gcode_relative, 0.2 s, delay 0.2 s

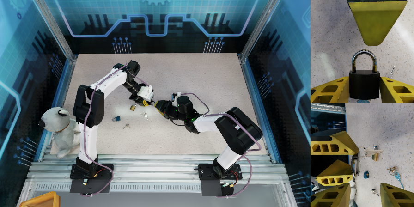R 302 -7 100, 48 79 -37, -8 -39 -92, 30. L 338 41 100, -21 -59 -78, -87 48 -13, 31. Camera -177 -7 949, 51 1 -86, 0 -100 -1

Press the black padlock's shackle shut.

T1 G91 G1 X-6.0 Y-4.5 Z6.4 A-4.7 B-6.8 C0.2 S30.2
T2 G91 G1 X-0.1 Y0.2 Z0.5 A3.6 B4.9 C7.4 S0.0
